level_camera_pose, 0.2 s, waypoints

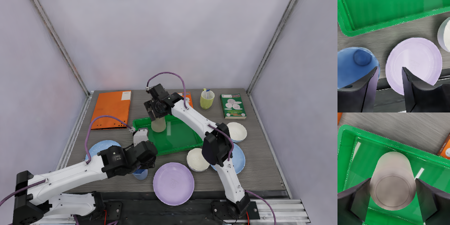R -71 728 559, -34 78 53, 86 3 51, 69. L -96 709 300, 21 76 62, 97 -21 -6, 33. Camera 882, -1 78 62, 100 2 0
R482682390466578553586503551069 L476677325521576562597479494033

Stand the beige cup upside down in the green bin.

R484689389471582550587500550028 L473679325508577564600490500034
